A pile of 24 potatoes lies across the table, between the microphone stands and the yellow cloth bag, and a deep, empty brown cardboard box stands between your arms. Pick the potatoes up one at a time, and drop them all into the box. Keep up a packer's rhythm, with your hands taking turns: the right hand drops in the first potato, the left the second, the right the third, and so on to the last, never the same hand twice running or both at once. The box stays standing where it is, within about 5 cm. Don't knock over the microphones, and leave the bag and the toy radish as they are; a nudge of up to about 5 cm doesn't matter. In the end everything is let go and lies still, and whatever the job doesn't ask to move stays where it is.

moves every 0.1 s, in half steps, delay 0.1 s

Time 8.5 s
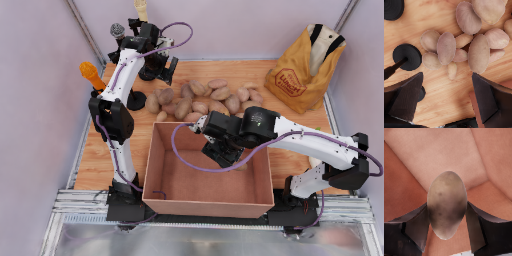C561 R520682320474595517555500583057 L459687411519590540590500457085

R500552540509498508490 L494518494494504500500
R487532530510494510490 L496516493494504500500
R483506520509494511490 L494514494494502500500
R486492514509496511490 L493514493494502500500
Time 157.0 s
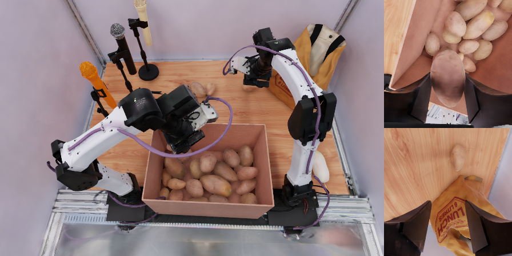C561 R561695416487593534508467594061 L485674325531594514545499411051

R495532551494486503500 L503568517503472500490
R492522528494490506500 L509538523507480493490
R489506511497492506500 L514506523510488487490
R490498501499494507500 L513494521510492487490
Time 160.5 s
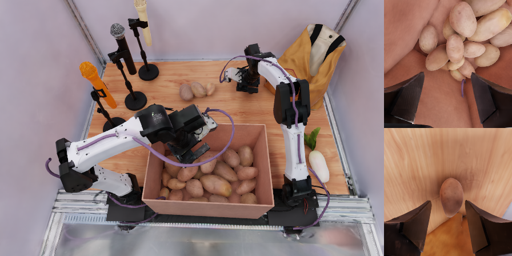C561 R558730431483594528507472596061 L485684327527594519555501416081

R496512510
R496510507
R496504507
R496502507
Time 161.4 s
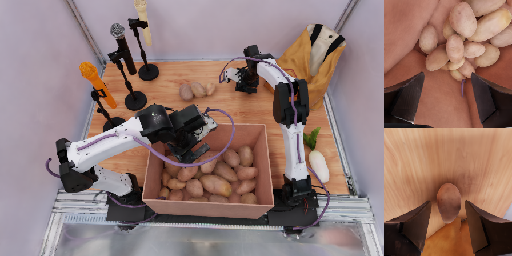C561 R558732433482594530507471595061 L485684327527594519555501416081

hold
R503504497
R503504497
R501504496
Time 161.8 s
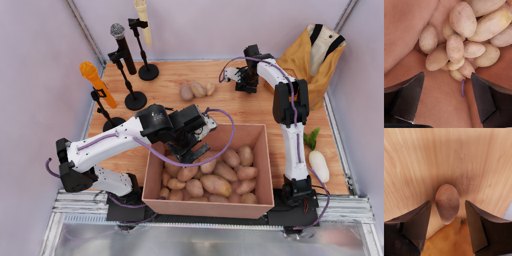C561 R557732433481593531508470595061 L485684327527594519555501416081

R503504497499500499460 L500494500500498497511
R503504497499500499460 L500486500500498497511
R501502499499500499460 L501456496501496493508
R501502496499500499460 L500430492503494489500
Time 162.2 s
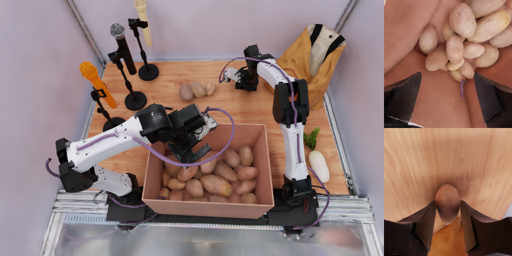C561 R558732433481593531508470595043 L486682327529594520556501417091

R503496494499500499460 L489410500503492489500
R503488492499500499460 L477406509504490490500
R500456477 L468418536503488494500
R497424460 L462432561503486494500
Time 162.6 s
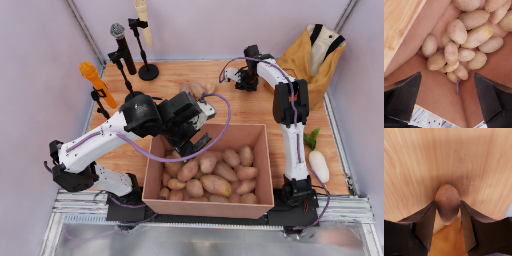C561 R558732433481593531508470595043 L488664329540588526559497419091

R487378431504502501490 L459452584503486497500
R475334403510504504490 L464464588503492497500
R463294393524506510490 L472480588503498494500
R446274393537506514490 L478490593503500492500
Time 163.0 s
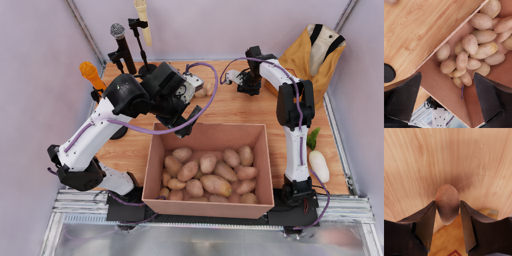C561 R558725422482595526510475596043 L483657344539585535570498428091

R441290386538508518490 L484506596503500492500
R444316380533510521490 L495510605507500487500
R447336380526514522490 L502520606507500484500
R448346379519516524490 L505528609508498483500
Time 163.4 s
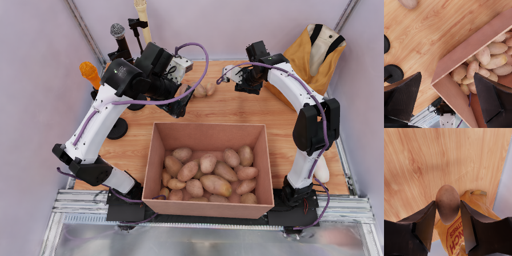C561 R548693402473587541515461591043 L477657362538583540576497435091

R451350370510516524490 L505542606504498484500
R454354362503516525490 L506554607503496486500
R458354355496516524490 L508560606501496487500
R460344356494518525490 L505562606501496487500
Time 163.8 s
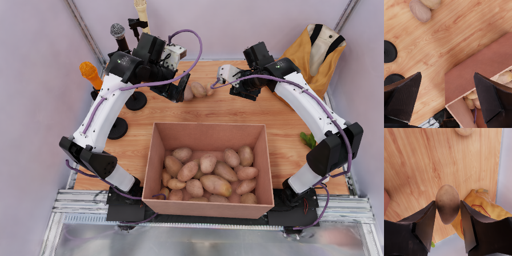C561 R539677385465583543522463590043 L475663377539581544580494441091

R460352345487518524490 L505564603500496486500
R462370333480518523490 L503566602499494487500
R465422316470518516490 L502572598496494487500
R471466308463520511490 L502576595494494489500
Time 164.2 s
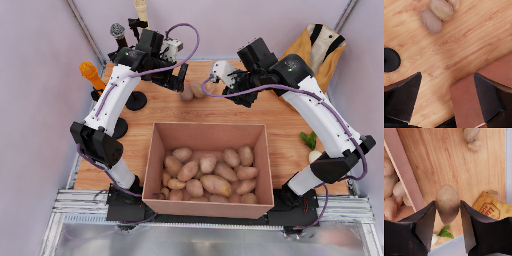C561 R526655360455581537529474592043 L474674395538580546585490448091

R482526311460522503490 L500578591493494487500
R492556323465524499490 L500578588493494487500
R502586344470528493490 L503574585494494489500
R499594364476528490490 L506570585494494489500
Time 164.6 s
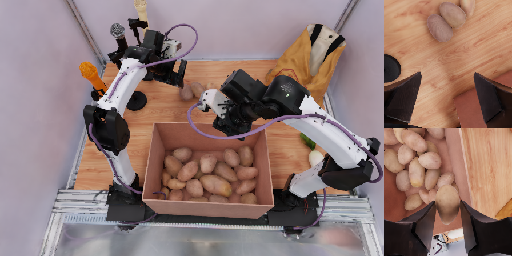C561 R522663332459589520530492595043 L472687406536583543587487453091

R492590405487528493490 L509556573497496489500
R484584436496526496490 L510548561497496489500
R481556473503522503490 L512532540500498489500
R483532494507518507490 L513518527501500490500
